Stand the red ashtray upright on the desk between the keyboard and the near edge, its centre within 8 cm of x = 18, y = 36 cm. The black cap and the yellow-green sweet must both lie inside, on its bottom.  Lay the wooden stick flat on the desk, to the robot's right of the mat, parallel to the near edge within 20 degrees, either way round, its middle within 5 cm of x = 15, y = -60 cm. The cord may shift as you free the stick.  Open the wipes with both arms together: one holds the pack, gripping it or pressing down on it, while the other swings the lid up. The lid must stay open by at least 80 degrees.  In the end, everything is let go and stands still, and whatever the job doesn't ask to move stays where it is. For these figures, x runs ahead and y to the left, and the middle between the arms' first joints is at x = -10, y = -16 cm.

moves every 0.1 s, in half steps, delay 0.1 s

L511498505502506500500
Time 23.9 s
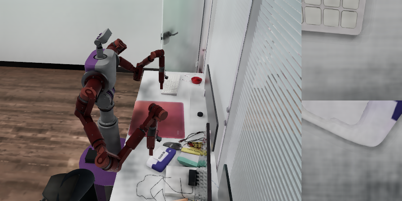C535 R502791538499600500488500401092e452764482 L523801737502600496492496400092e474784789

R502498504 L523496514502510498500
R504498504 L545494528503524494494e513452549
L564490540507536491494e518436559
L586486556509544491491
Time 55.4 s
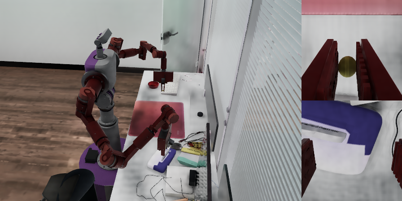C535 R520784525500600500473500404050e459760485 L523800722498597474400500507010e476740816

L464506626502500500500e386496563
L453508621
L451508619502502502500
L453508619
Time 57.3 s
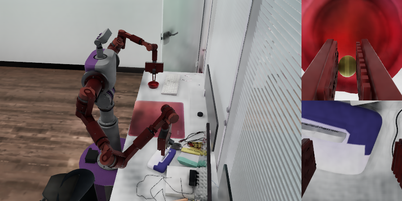C535 R520784525500600500473500404050e459760485 L507810770498597475401501510010e431724835

L498546504
L498532502
L498520500
L500510500
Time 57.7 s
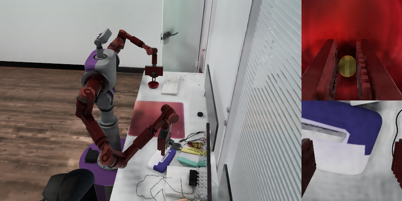C535 R520784525500600500473500404050e459760485 L506817771498597476400500510010e432724835

hold
hold
hold
L500500500500500500514
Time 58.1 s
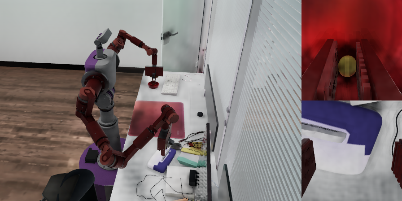C535 R520784525500600500473500404050e459760485 L506818771498597476400500510010e432725835

L500500500500500500507
hold
hold
hold
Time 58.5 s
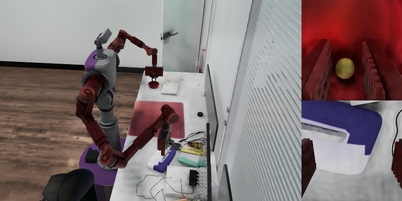C535 R520784525500600500473500404050e459760485 L506818771498597476400500510018e432725835

hold
L500488498
L500476498
L503454494
L507434487
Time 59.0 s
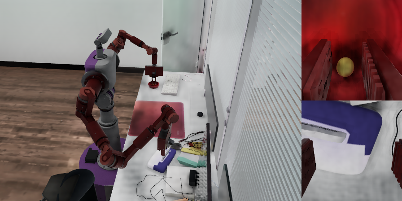C535 R520784525500600500473500404050e459760485 L506813770497597476401500510018e433726835

L530452461498486498500
L552474435498472498500
L566486415498468498507
L575490406496466496507
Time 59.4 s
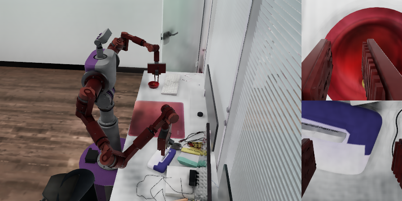C535 R520784525500600500473500404050e459760485 L516805758503597475400501491022e443732832

L577492402496466496507e597572460
L577492402498466496505e600574450
L573494401498466498506
L575492400496464496500
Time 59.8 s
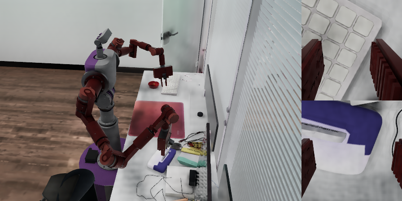C535 R520784525500600500473500404050e459760485 L533804737512596475407502463033e463744822

L577490400496464496505
L575490402498466496500
L577490402498466496506e592534411
L577492402498464496505e587532403
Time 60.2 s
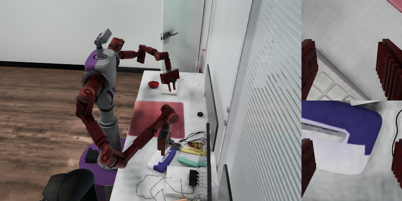C535 R520784525500600500473500404050e459760485 L547803719520595477419503441039e482750809

L575492400498464498505
L575490400496466498500
L575490400496466496506
L573492403498464496505
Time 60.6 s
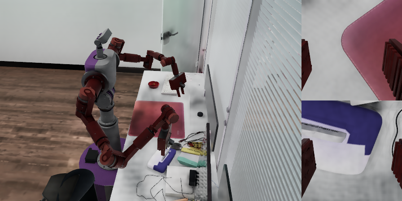C535 R520784525500600500473500404050e459760485 L566801696528594483443502418049e500753784

L573490401498464496506
L575490400498464496505
L573490403498466498505
L573490403498466498500
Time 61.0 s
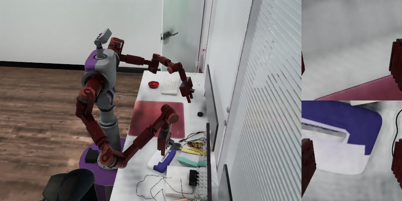C535 R520784525500600500473500404050e459760485 L583800676534594491469502405058e511750760

L562490416498470496500e520480379
L549490429498476496500e510482395
L531494451498484498500
L519496468500490500500
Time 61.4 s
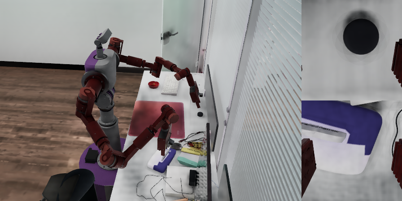C535 R520784525500600500473500404050e459760485 L594798661537593496487501401058e515746739

L509498485
L502498496
hold
hold
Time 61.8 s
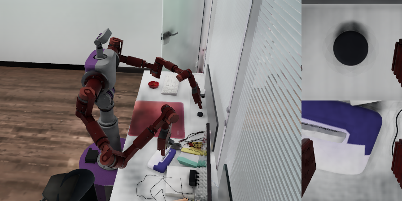C535 R520784525500600500473500404050e459760485 L595798660537593497490501400058e515745734

L498512500
L498524500
L498550498
L494572497
L496568498
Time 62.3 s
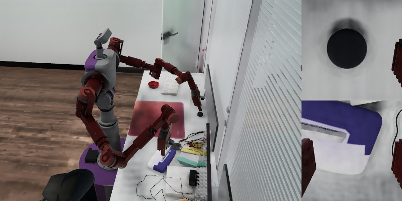C535 R520784525500600500473500404050e459760485 L595807659537593497490501401058e514748734

L500558500
L502542500
L502532500
L500516500
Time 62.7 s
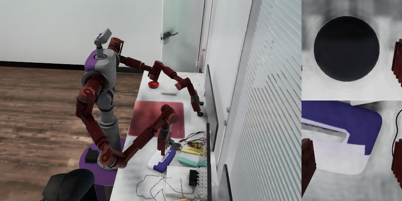C535 R520784525500600500473500404050e459760485 L595816659537593497490501400058e513753734

L500504500
hold
hold
hold
L498500500500500500462
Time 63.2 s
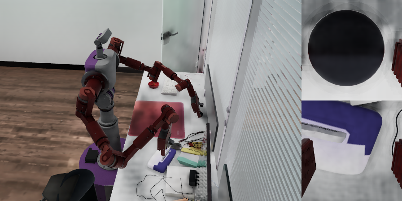C535 R520784525500600500473500404050e459760485 L595818659537593497491501400058e512754734

L500500500500500500462
L500500500500500500480
L500500500500500500480
L500500500500500500480
hold
L494488503500500500504
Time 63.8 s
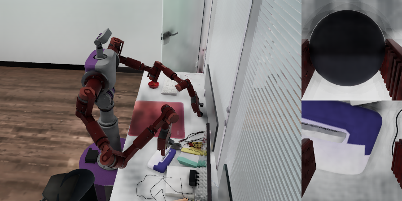C535 R520784525500600500473500404050e459760485 L595818659537593497490501400042e512753734

L490478503
L481452510
L470430519
L451440549500516498500
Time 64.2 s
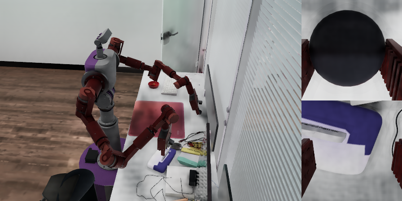C535 R520784525500600500473500404050e459760485 L590809661537593497490501401042e512753742

L433458577500532500500
L425482596500536500500
L426500604500538500500
L424506606500540502500
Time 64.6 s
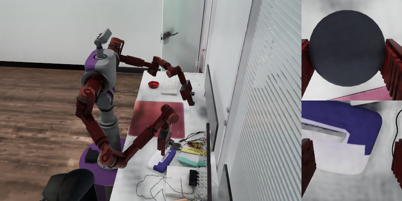C535 R520784525500600500473500404050e459760485 L575803679535593487463501407042e507755766

L424506604500540500500
L424506604500538500500e421522622
L424506604500538502500e413516613
L422506604500540502500
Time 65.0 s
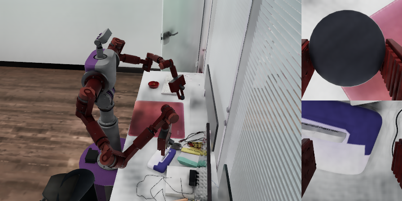C535 R520784525500600500473500404050e459760485 L558804701529593477435501424042e491758793

L422506604500540500500
L423504602498538500500
L422504604500538502500
L422504604500538502500
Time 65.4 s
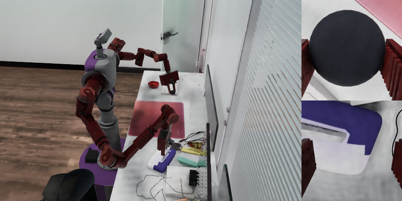C535 R520784525500600500473500404050e459760485 L543804720521593469416500445042e473756812

L421506602500538500500e390470567
L422506604500538500500e391464557
L420506602500538502500
L420504602500538502500
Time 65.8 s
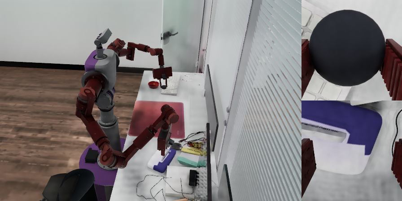C535 R520784525500600500473500404050e459760485 L526805742510593463403501475042e450747827

L421504602500538502500
L432504589502532502500
L443504576502526502500
L461502552500518502500
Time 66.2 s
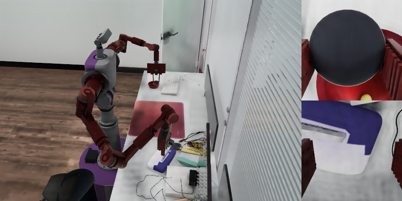C535 R520784525500600500473500404050e459760485 L509806763498592462400500506042e432731834

L475502531500510502500
L489500513
L498500504
hold
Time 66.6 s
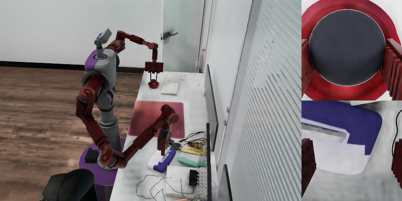C535 R520784525500600500473500404050e459760485 L506806767495593462401499511042e428726835

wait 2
L502512496
L501526492
L501542492
L500554496
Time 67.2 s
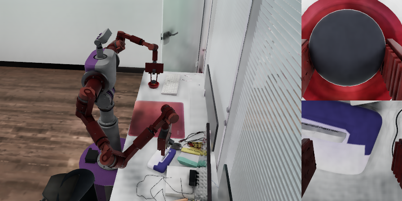C535 R520784525500600500473500404050e459760485 L506809766496593462401500511042e429727835

L500540498
L500524498
L500512498
hold
